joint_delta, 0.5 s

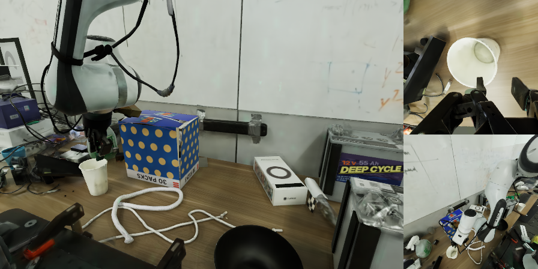R joints -17 36 37 -138 -58 178 -93, 412 316 167, 9 36 -93, -28 -89 -37, 36. Camera -5 -249 451, 84 41 -35, 43 -90 -2

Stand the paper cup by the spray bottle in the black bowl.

R515499484507498507491501
